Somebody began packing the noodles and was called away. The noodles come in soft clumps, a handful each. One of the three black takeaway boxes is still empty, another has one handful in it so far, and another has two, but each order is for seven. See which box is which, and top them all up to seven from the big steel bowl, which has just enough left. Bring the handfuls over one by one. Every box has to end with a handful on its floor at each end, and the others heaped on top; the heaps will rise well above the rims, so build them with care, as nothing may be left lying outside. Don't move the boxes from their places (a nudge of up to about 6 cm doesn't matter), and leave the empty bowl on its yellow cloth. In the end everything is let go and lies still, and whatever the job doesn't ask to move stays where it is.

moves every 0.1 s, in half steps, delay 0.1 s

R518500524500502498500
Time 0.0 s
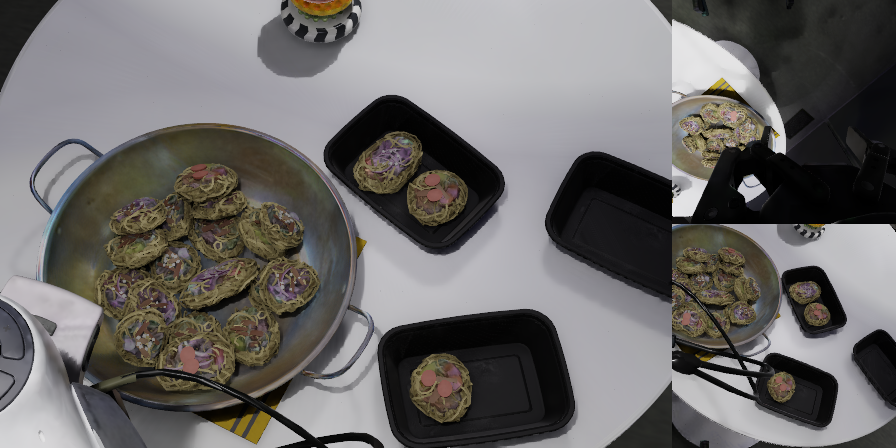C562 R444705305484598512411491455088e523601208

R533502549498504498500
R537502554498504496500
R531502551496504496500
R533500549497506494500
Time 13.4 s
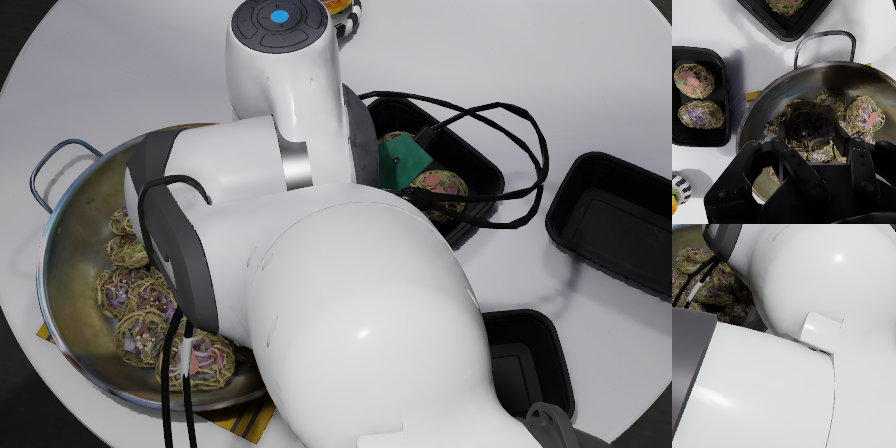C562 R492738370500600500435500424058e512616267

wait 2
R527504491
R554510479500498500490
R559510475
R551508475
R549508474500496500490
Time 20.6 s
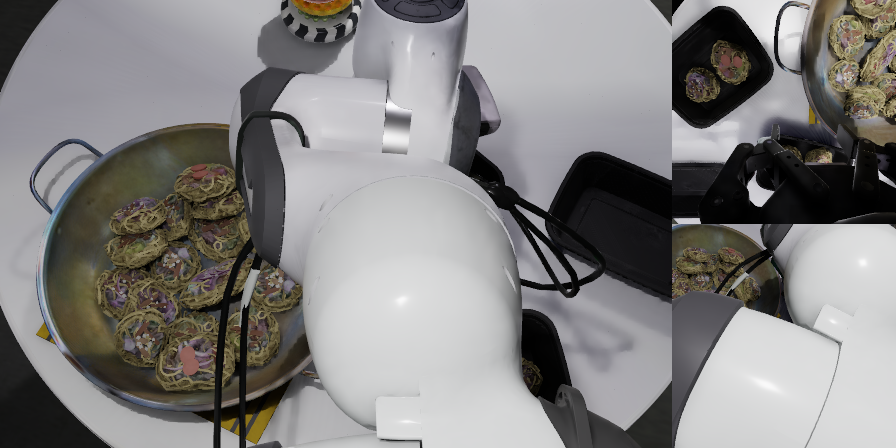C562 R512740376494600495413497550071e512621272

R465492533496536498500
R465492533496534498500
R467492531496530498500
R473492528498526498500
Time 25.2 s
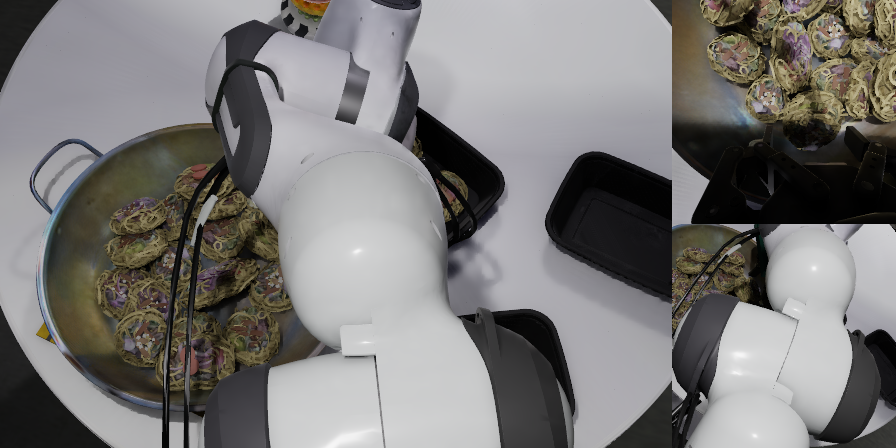C562 R486767389469593478447502585085e510654295

R500500500500500500460
R500500500500500500460
R500500500500500500460
R500500500500500500460
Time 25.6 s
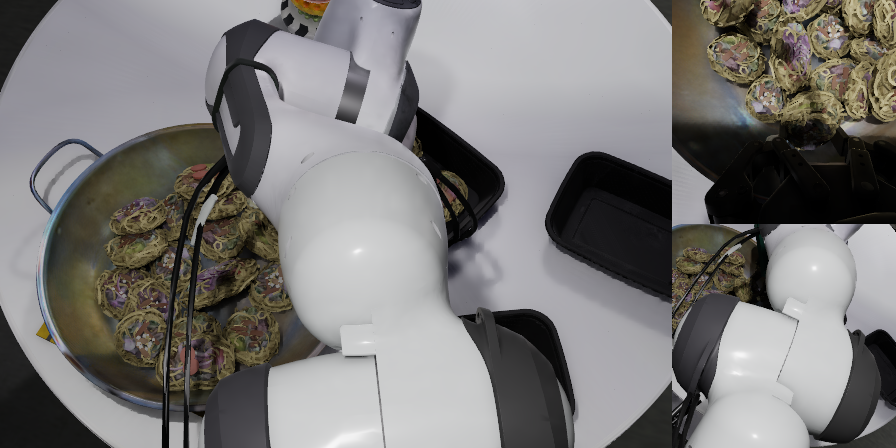C562 R486767390469593479447502585055e510654295

R502498500498500500460
R502488502498500500460
R504476504
R505462507
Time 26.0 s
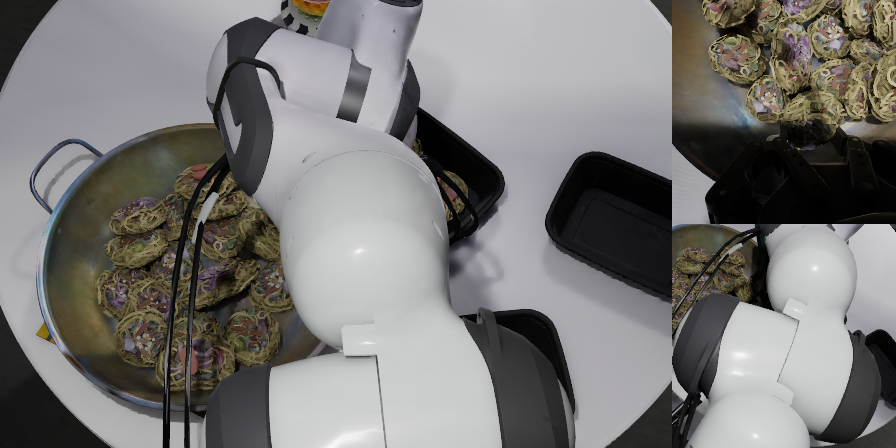C562 R486766390469592478447502585054e510654295

R508454505
R512440505505498494490
R516430505507498491490
R531422489514494481490
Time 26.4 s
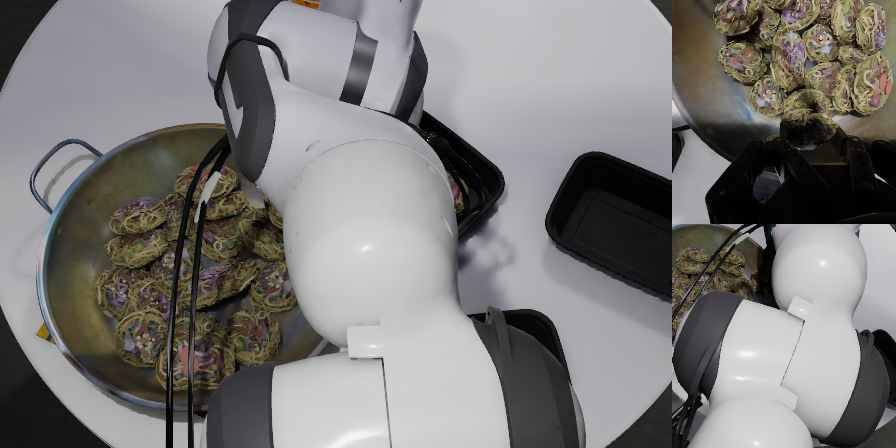C562 R487758391469593479446502584054e510651294

R547424474520492476490
R560432458523492474490
R565438448520492476490
R543466468509494485490
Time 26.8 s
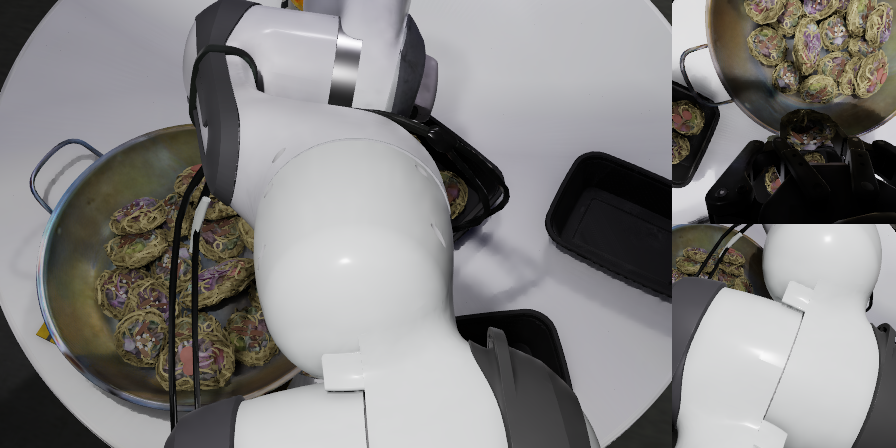C562 R497741386487599492442499581054e508631282

R513492489
R499506508
R501502506
R502492502
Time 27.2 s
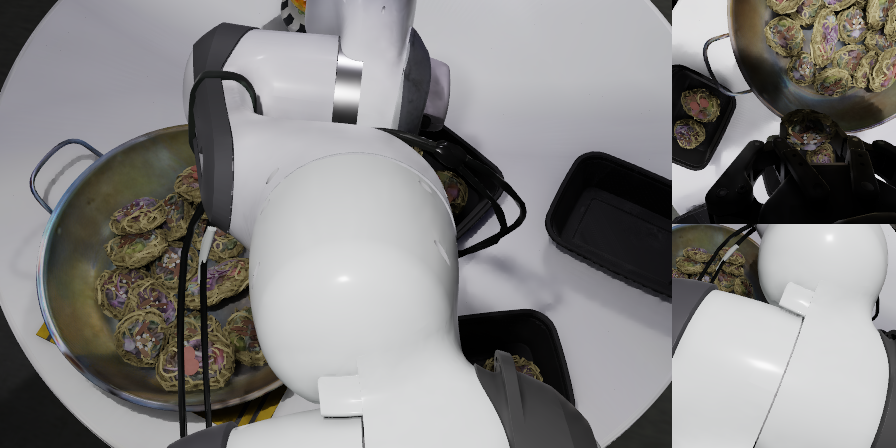C562 R501739383491599494440500580054e507626277

R500496500
hold
hold
hold
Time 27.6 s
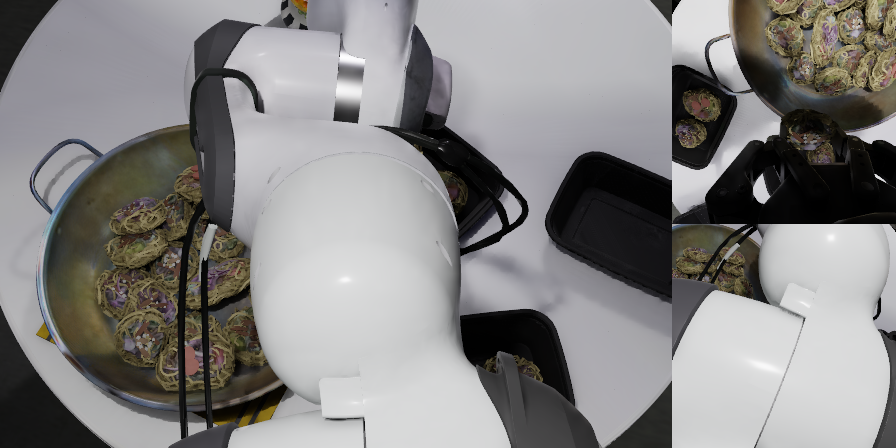C562 R501738383491599494440500580054e508626277

hold
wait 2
R522504480502500498490
R546510462504498496490
R550510457506496497490
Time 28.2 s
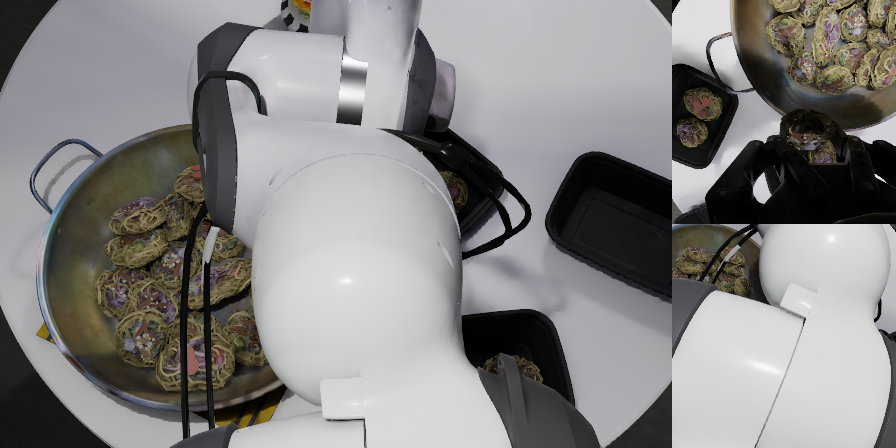C562 R504739382492600494440500580054e508624276

R546508458509494495490
R546510460509492493490
R557514451509494491490
R535508467505496494490
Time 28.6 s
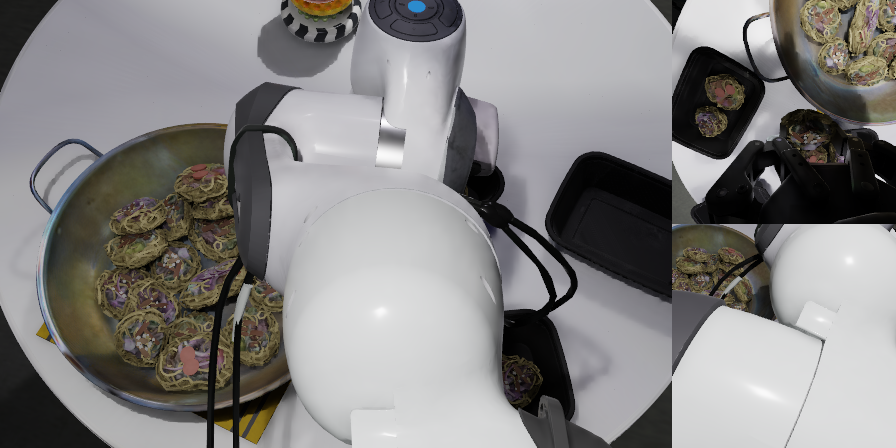C562 R514741373496600499437498578054e510618269

R533506471507494493490
R539508468509492491490
R553512455509494491490
R551510453509494491490
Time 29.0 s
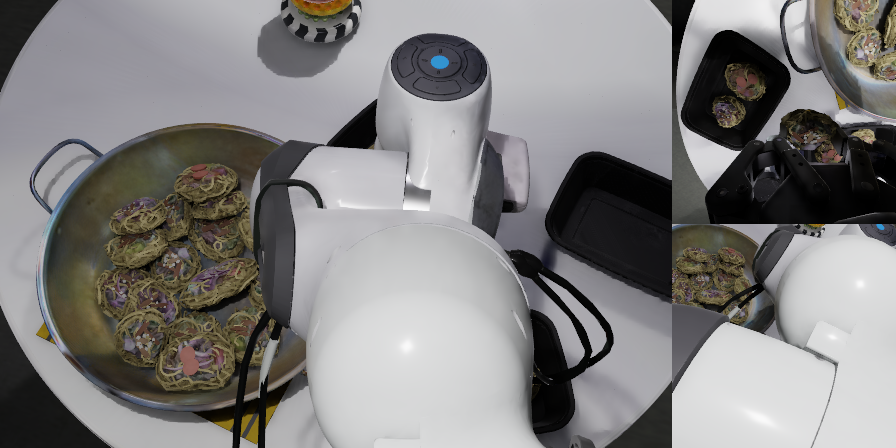C562 R521743368501600503434498575054e512615265

R550508459509492491490
R537508465507494493490
R540510464507494493490
R544508464507492491490
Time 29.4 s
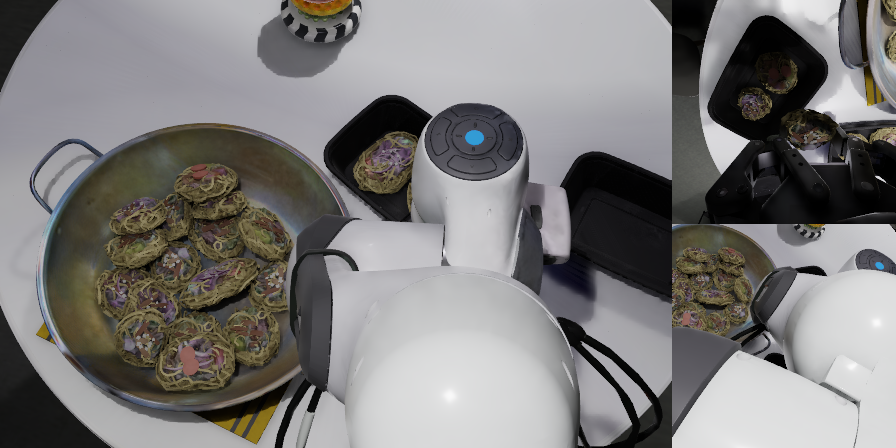C562 R532745358507599509431498572054e515611259

R552518457509494491490
R546522460507494493490
R533528473505494494490
R530534477505496494490
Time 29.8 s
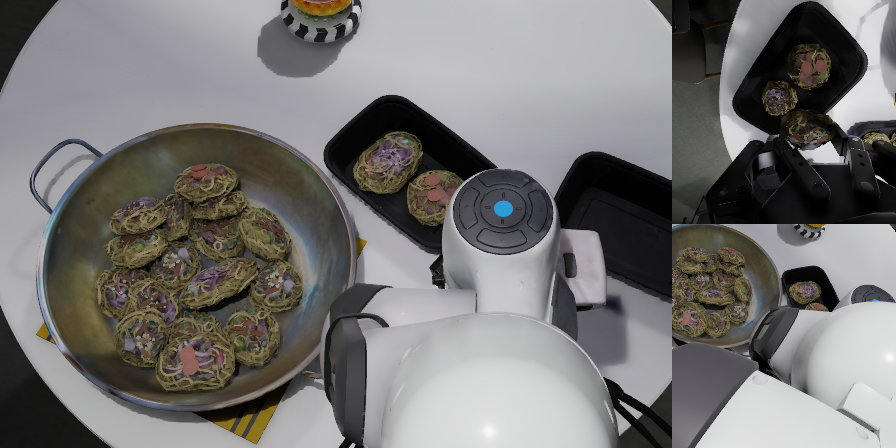C562 R541748351511598514428498570054e516609256

R522540484504496496490
R517542488
R508540497
R506534501
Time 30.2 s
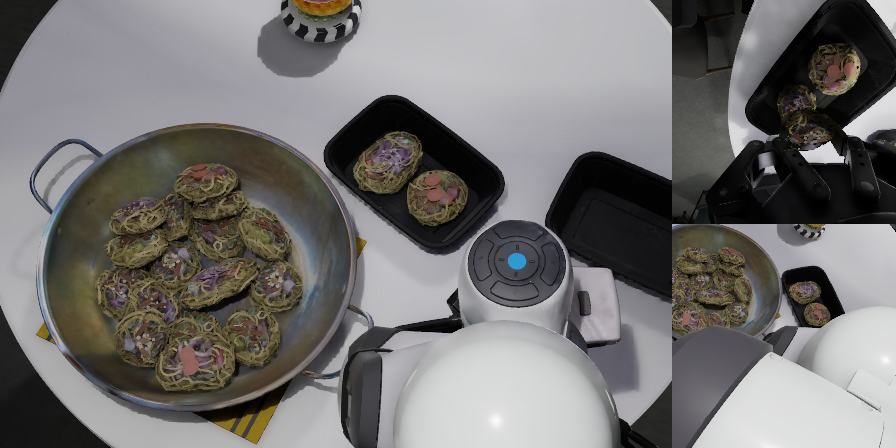C562 R547757346514598516427499568054e517612261

R502522502
R500518502
R498516504
R498520502
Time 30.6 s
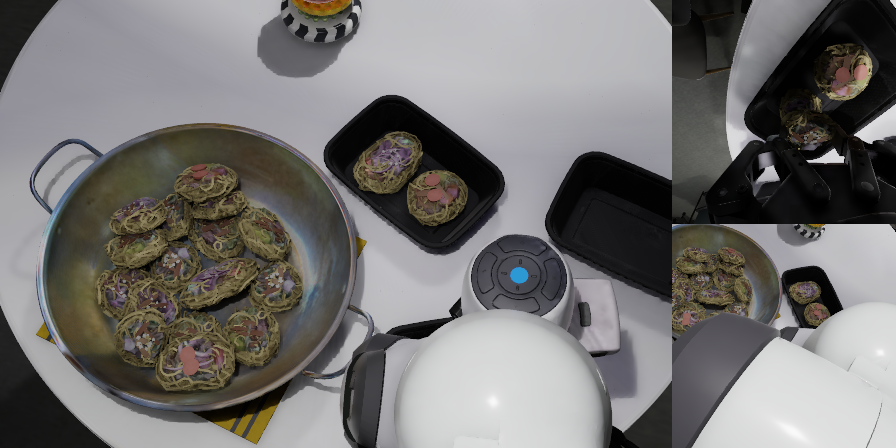C562 R547762346513598516427499568054e517615265

R500514504
R500510502
R500512504
R500516502
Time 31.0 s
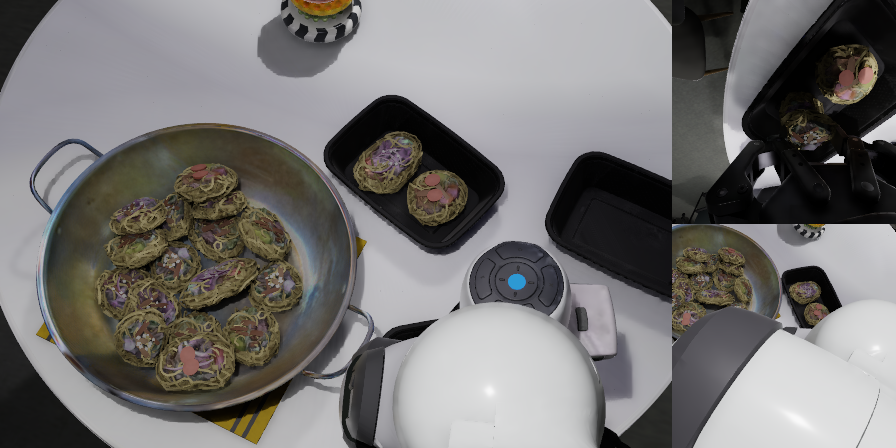C562 R547765346514598516427499568054e517616267

R500516504
R498508502
hold
hold
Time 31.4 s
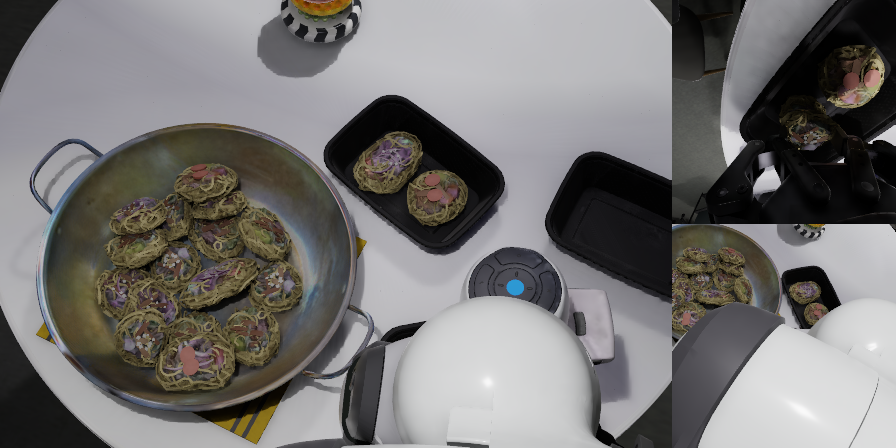C562 R548767347514598516427499568054e518618269

hold
R498500502502500500514
R498500502500500500513
R498500500500500500513
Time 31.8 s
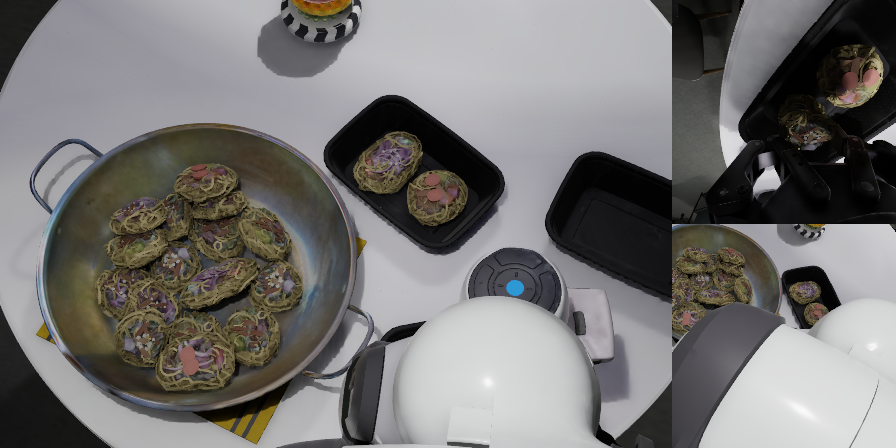C562 R547767347513598516427499568057e518618269

R500500500500500500506
R500480498
R498462498
R494438495
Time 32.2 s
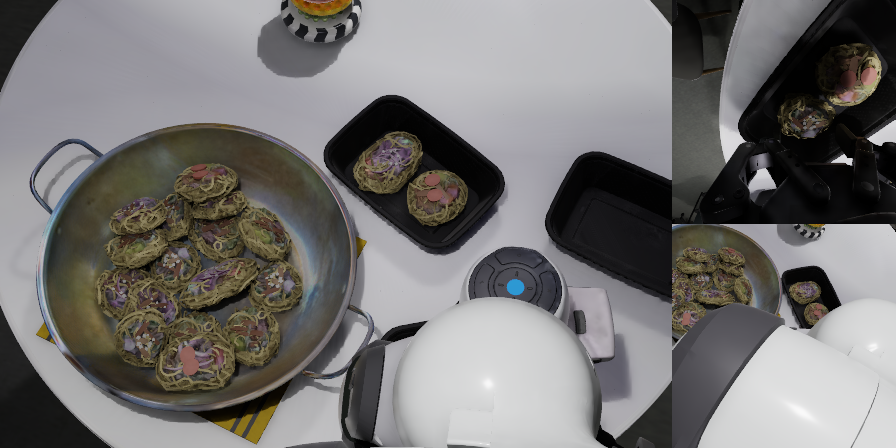C562 R547765347513598517427498568067e517616267

R490428497
R467426513496492498500
R443426527494486499500
R434454536492486499500
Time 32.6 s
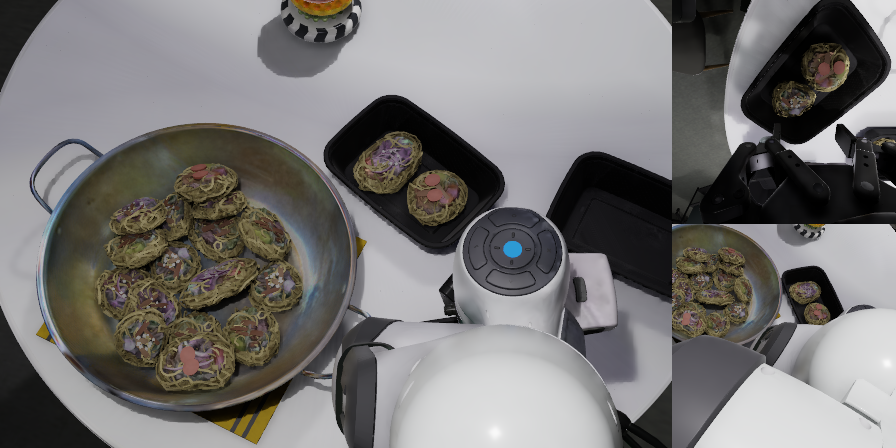C562 R542750349513598517424499565067e516610257

R444478537492486499500
R448494537494486499500
R442492541494484499500
R442486539494482501500
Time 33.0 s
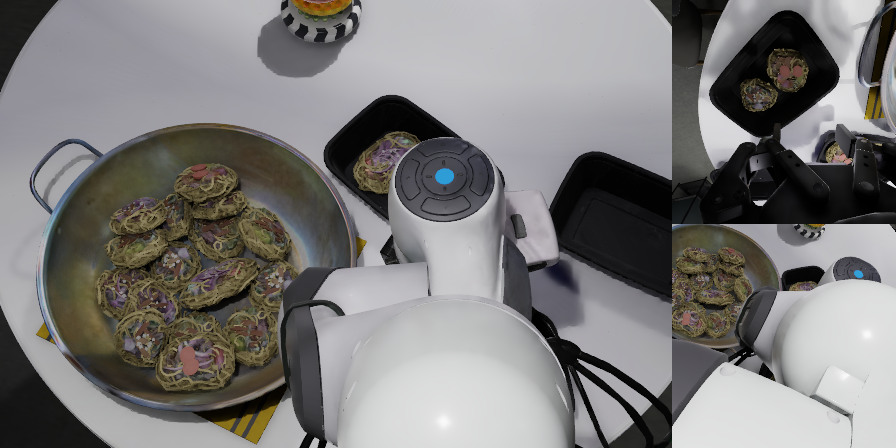C562 R530745357511598514417502556067e513610257

R444488539494482501500
R444490539494482501500
R442490539492480501500
R444490537492482501500
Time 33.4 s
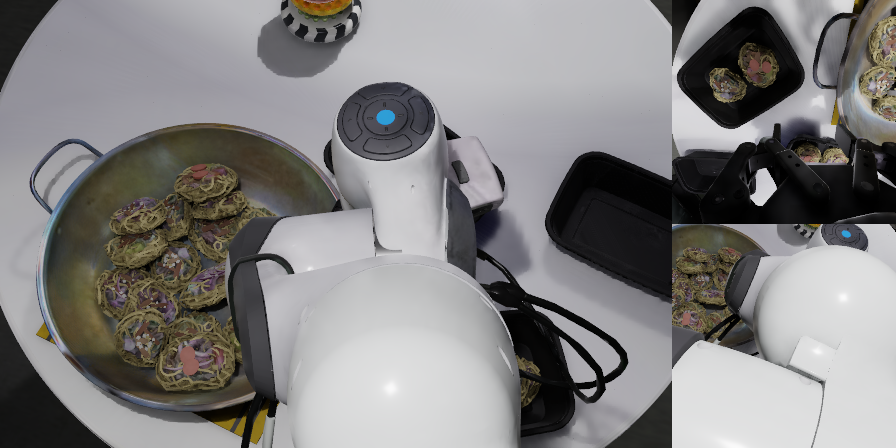C562 R517742365509599511410503543067e510612260

R444490537494482501500
R444490539494480501500
R453492532494484501500
R455490532494484501500
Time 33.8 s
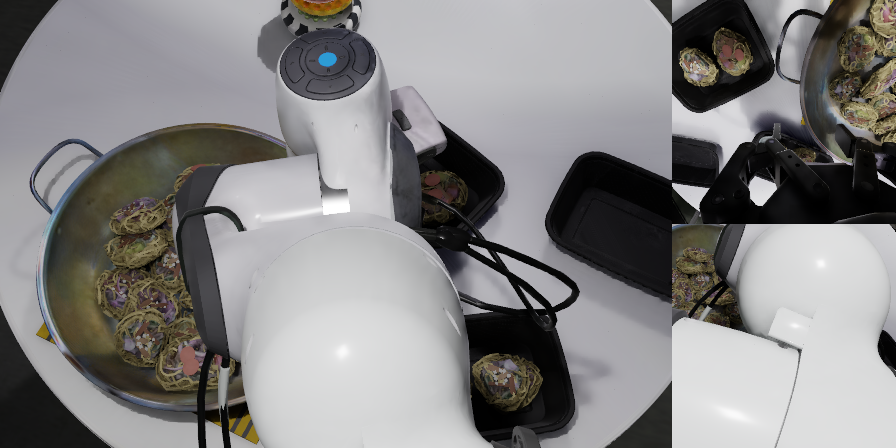C562 R505740372506599508405504530067e507615265

R451490533494482501500
R462492524496488502500
R463494527496490502500
R461492528496486502500
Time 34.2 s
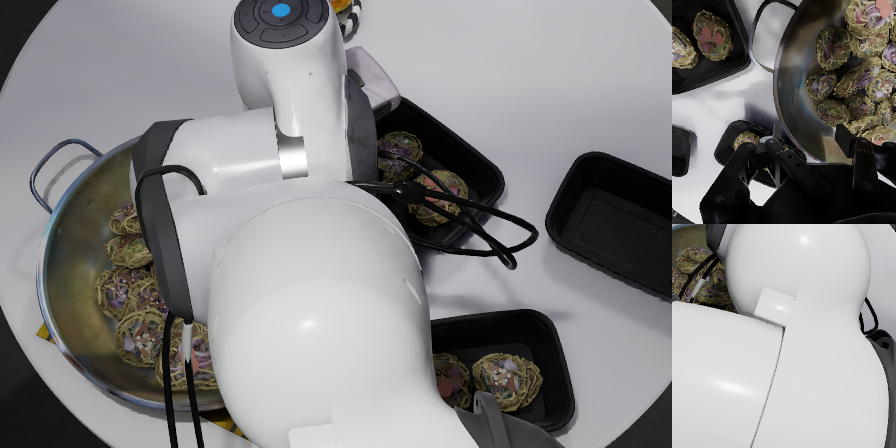C562 R496738378505600505402504519067e505619269

R444490535494484503500
R448490535496486502500
R461494530496488502500
R461492528496490502500
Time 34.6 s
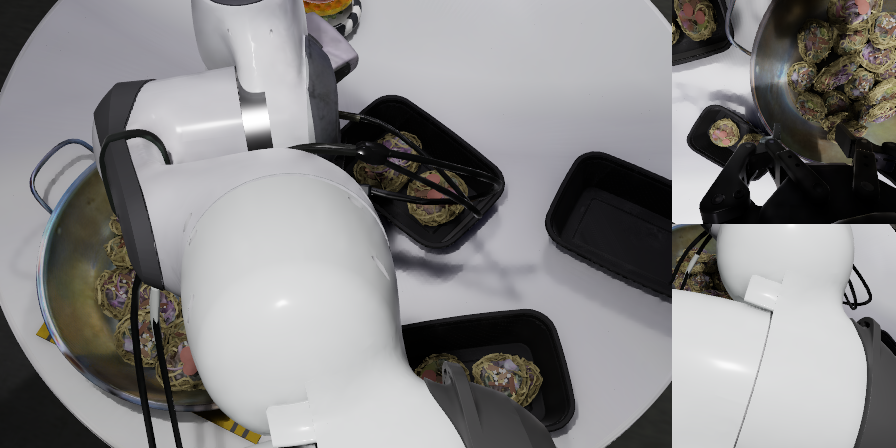C562 R486737384503600503400502508067e503624274

R463492527496490502500
R465492525498492502500
R468494521498494500500
R472494519498494500500
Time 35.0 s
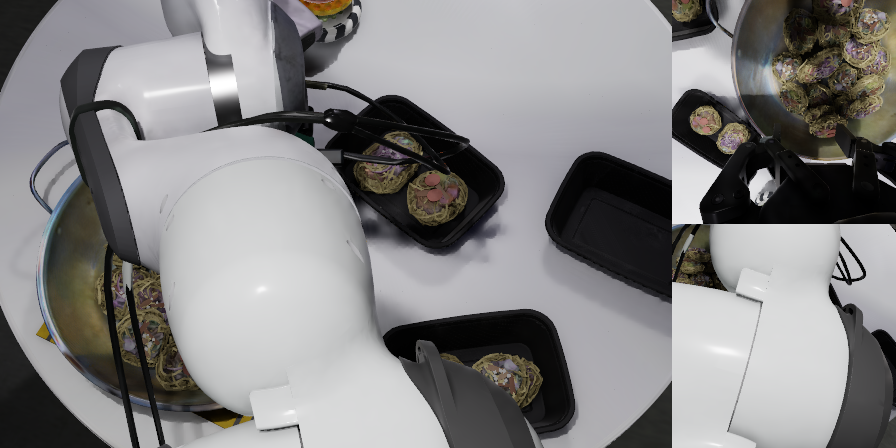C562 R479735389501600501400501501067e501628278

R483498512
R489498511
R489498509500498500500
R485496511
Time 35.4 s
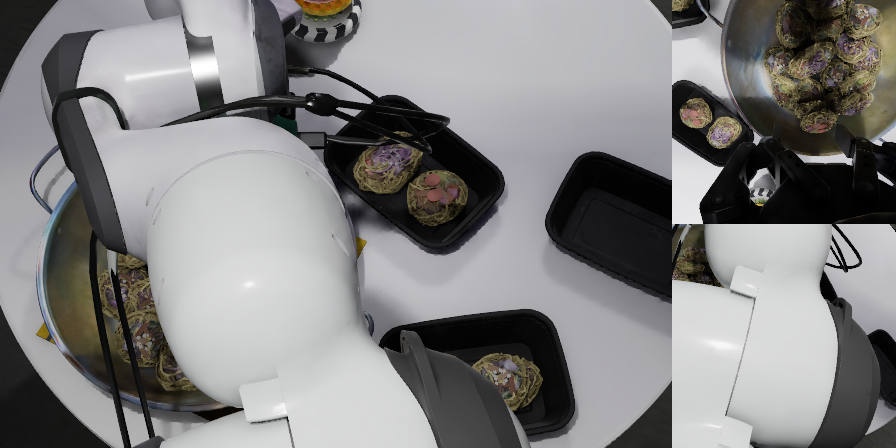C562 R475734392501600501400501499067e500631280

R489498507498498500500
R491498507
R491498507498498500500
R489498507
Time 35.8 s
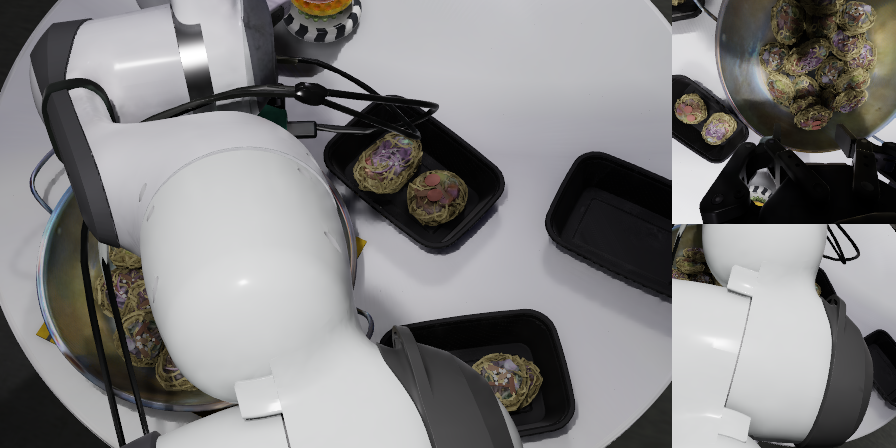C562 R472734394501600500400501497067e499633281

R489498507
R493498505
hold
hold
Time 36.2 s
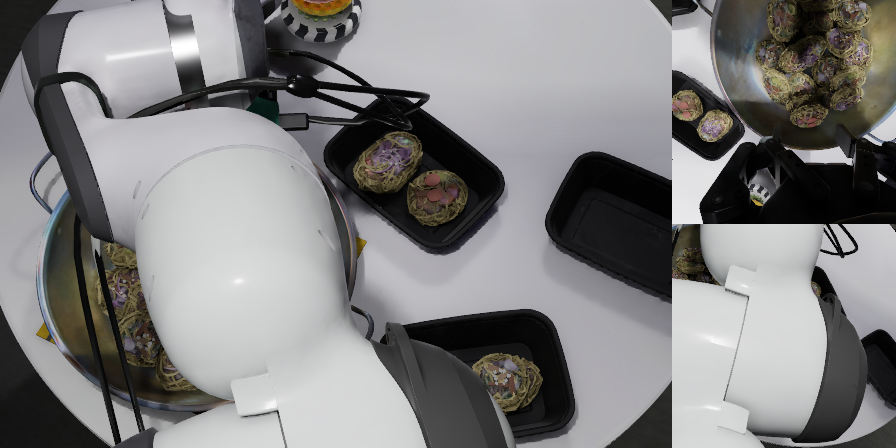C562 R471733395501600500400501496067e498635282

hold
R491526511500500498521
R480550522500498496521
R473566530500500496518
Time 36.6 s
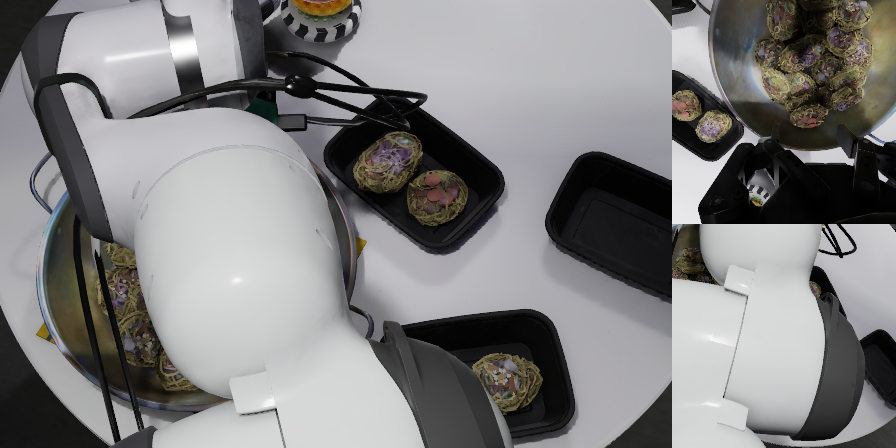C562 R469736396501600500400501496075e498637283

R475558530501500494508
R486542523
R490542517500500496500
R495546512
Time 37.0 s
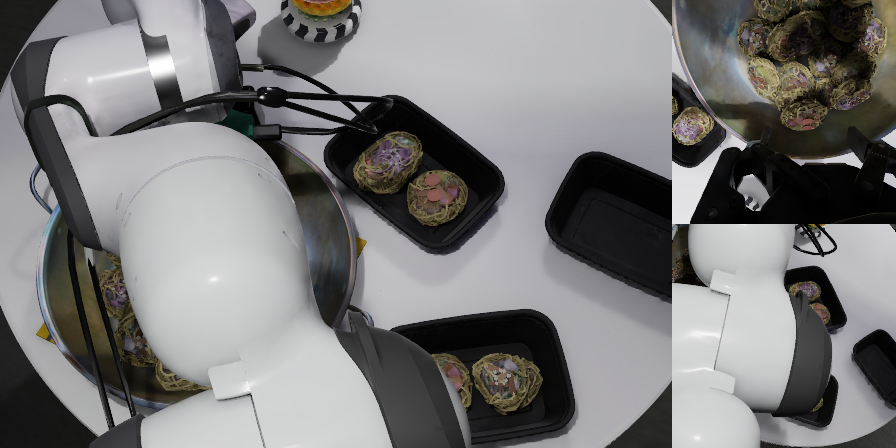C562 R465748400504600500400504496088e494649289

R497544510500500496500
R499540506
R500534504
R502520502
